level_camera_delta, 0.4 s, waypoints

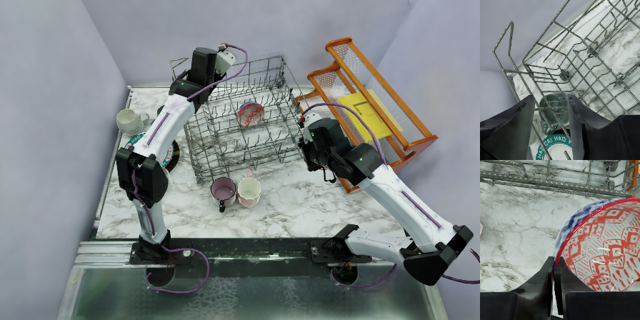R 214 707 410, -19 73 66, 91 -12 40, 4. L -125 646 680, 0 46 89, 76 57 -30, 35. Camera 948, 1 87 49, 100 -1 0

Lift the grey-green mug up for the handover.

R479435596517543542496 L380501500476480473501
